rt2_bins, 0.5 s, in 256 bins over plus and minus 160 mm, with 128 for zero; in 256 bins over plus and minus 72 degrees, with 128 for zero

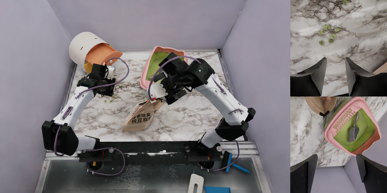R 225 -98 326, 29 31 -90, 77 49 41, 80. L 304 228 161, 54 -13 -83, -26 -97 -1, 40. Camera -175 10 951, 49 1 -87, -1 -100 -2

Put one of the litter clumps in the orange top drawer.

0 128 128 128 128 128 128 27 125 152 69 134 143 85 141
